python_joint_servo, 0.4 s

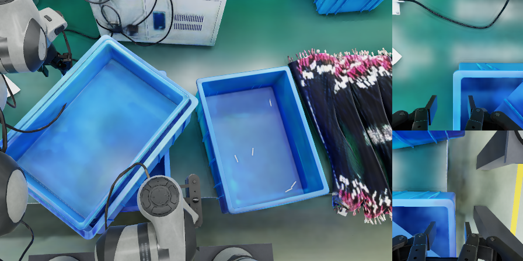R joints -4 -57 65 -170 60 119 94, 198 -35 236, 1 -1 -100, -100 -2 -1, 45. L joints -5 20 7 -115 -2 134 1, 601 275 237, 0 0 -100, 2 -100 0, 48. Camera 142 -46 1167, 28 -10 -96, -4 -100 9
right.servo_j([-0.067, -1.002, 1.135, -2.966, 1.047, 2.072, 1.644])
right.gripper.move(0.045)
left.servo_j([-0.079, 0.351, 0.121, -2.003, -0.038, 2.341, 0.025])
left.gripper.move(0.048)

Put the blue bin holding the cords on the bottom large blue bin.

right.servo_j([-0.087, -0.967, 1.178, -2.966, 1.083, 2.116, 1.632])
right.gripper.move(0.046)
left.servo_j([-0.075, 0.371, 0.117, -2.007, -0.047, 2.367, 0.033])
